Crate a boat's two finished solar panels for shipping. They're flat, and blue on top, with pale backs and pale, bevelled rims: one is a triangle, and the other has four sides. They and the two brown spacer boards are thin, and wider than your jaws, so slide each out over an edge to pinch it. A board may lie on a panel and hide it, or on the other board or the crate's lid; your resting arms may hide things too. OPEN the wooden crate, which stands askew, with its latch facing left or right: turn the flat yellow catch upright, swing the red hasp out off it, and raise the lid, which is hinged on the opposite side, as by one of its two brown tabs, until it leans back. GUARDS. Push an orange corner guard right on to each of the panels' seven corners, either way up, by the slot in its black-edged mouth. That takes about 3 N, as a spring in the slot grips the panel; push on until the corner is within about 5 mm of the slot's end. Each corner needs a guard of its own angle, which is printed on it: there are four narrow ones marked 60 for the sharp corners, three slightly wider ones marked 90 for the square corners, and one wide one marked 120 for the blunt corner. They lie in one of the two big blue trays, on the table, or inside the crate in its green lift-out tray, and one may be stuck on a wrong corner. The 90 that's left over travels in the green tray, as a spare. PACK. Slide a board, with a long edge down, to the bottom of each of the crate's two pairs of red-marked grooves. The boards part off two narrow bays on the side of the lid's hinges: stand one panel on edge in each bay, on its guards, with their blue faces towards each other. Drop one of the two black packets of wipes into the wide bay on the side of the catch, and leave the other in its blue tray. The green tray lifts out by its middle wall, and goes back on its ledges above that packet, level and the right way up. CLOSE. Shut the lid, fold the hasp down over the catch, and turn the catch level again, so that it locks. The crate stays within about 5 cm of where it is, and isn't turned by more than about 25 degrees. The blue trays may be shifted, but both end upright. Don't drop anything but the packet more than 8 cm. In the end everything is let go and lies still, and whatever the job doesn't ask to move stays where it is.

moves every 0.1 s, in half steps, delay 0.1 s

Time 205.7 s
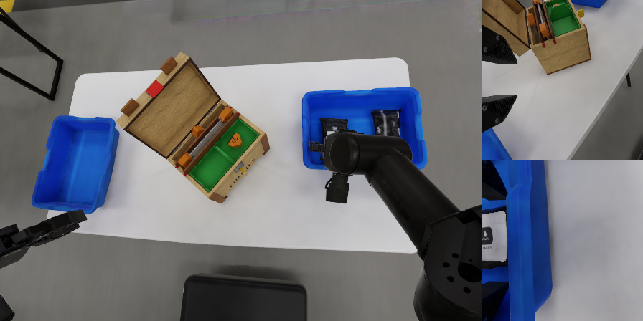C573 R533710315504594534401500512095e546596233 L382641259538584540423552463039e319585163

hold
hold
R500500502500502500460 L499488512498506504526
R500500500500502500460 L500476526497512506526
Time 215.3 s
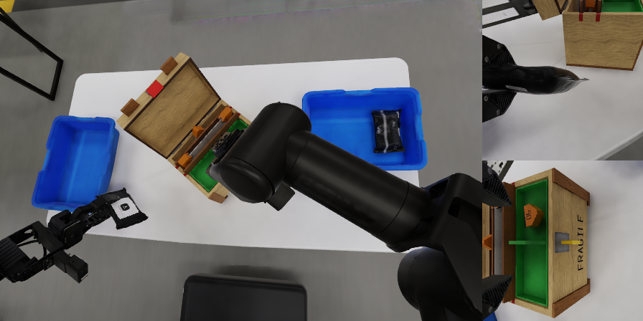C573 R461661300466589531434500425083e543588240 L379678272536575556459567438024e315578183

R502504498 L495516484500490500490
L503508490
hold
hold
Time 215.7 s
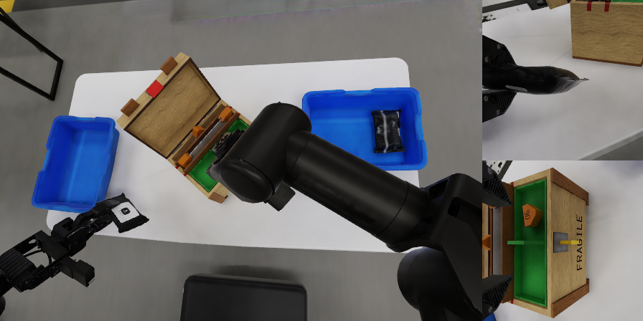C573 R461661300466589530434500425083e542588240 L377681269533575558463567435023e315578183

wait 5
R494514503500500500460
R487530507500500500460
R481544508500500502460
R481550510498500500470
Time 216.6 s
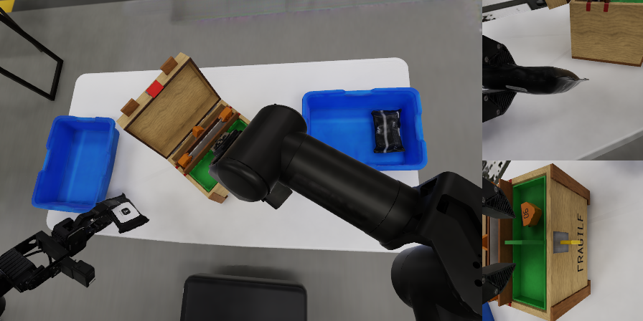C573 R459665301466589531434501425050e541589240 L378681269533575558463566435023e315578183

R485546509498500500482
R487538511500500500491
R496522504
R498508498
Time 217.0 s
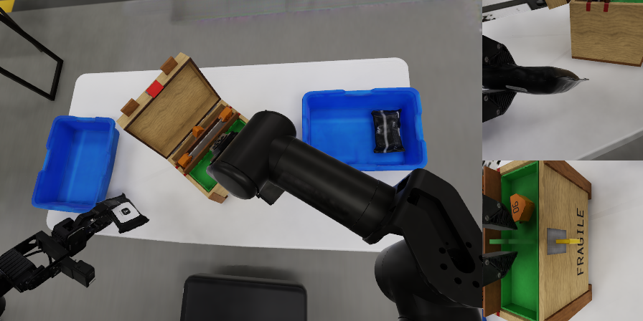C573 R456673303466589530434500425028e537593241 L378681269533575558463566435023e315578183

hold
hold
R500500500500500500473 L513480505500508502490
R500502500500500500473 L527462510500518504490
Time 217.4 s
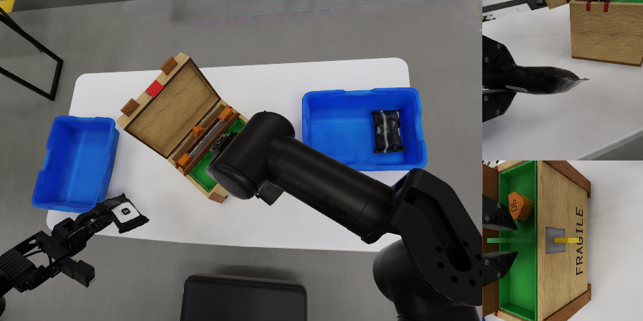C573 R456673303466589530434500425023e537593242 L378681269533575557462566435023e315578183

R500502500500500500483 L542432524505528506490
R500500500500500500495 L551418527505536506490
R500500500500500500495 L564404538507544509490
R500500500500500500495 L568402544507548513490
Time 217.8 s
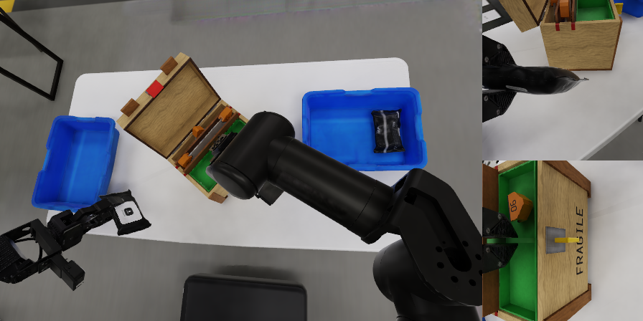C573 R456673303466589530434500425006e537593242 L388669271542577548445563446023e315577184

R500482500 L579402549509550513490
R500462500 L579410551509550515490
R500442504 L583422552508550517490
R499430506 L585428554510550519490
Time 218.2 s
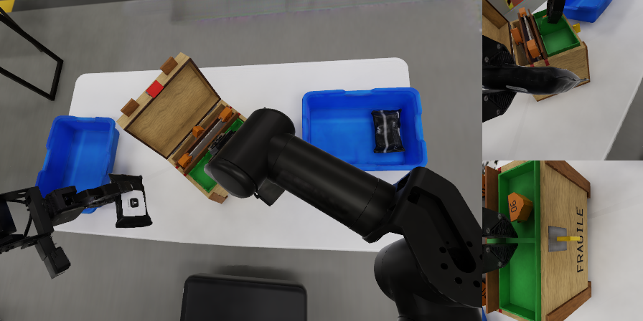C573 R456670302466589529434500425006e537591242 L404651279548581533422557473023e317575202

R513432485 L585442554510548519490
R529438469 L587452554510548521490
R551464441 L589468554510548523490
R561482422 L591478554512546523490
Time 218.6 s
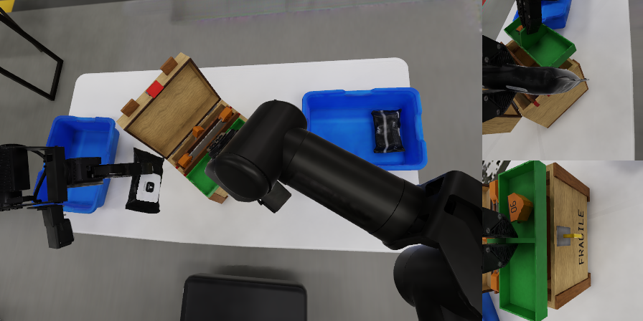C573 R461659297466589529434499425006e543587239 L422642288545587521411544507023e330570229

R559496418 L590496556513544527490e623452609
R549496425 L590508558515544529490e640454597
R533494449 L581522551515538527490
R523496466 L574532543512532523490
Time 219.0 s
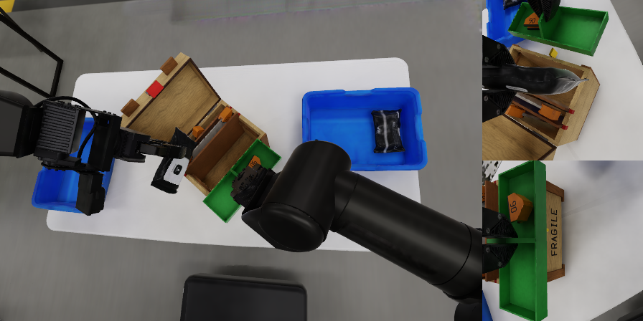C573 R472658281466589529434500425006e557587227 L442642298533593515412525541023e355562251

R512494481e514508479 L564538538510528521490
R509496489e509508485 L559540533510524519490
R504496498 L551540527509520515490
R502496502 L546538524507518513490
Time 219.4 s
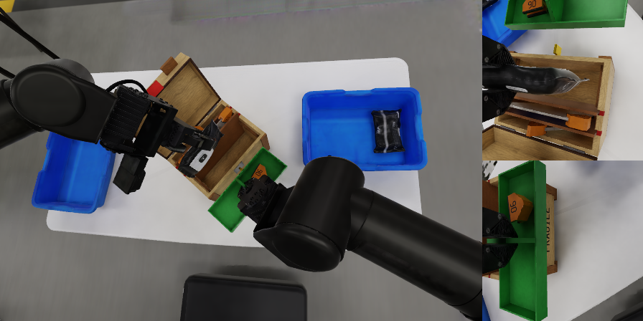C573 R475658277466589529434499425006e560587223 L455650305523596517420509559023e379561259

R500494502 L534532519507512511490
R500494502 L528526515507510509490
R500494504 L511516511503506506490
R500496504 L502506504
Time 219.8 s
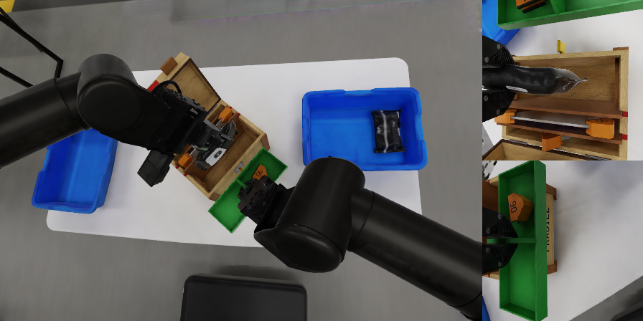C573 R475658277466589529434499425006e560587223 L463656308518597519426500567023e392563260

L494500505
L496500504
L496500504
L496500504
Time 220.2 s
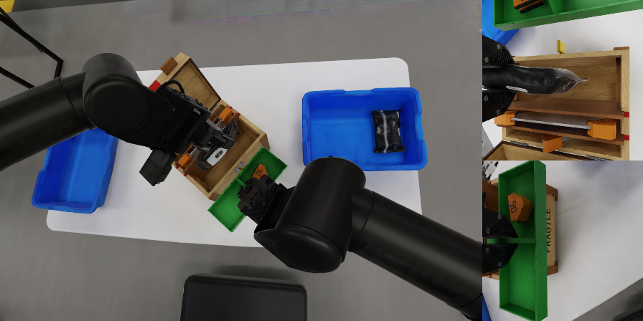C573 R475657277466589530434500425006e560587223 L463656308517597519426500567023e393564260

hold
hold
L500526500
L500552498
L499572494
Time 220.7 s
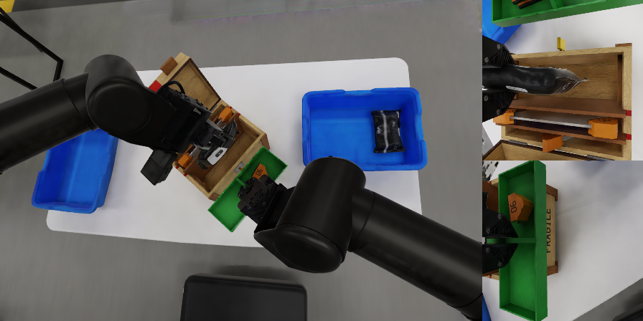C573 R475657277466589530434500425006e560587223 L462659309517596520426499567023e394566261

L502576496
L502570496
L500562496
L502534498
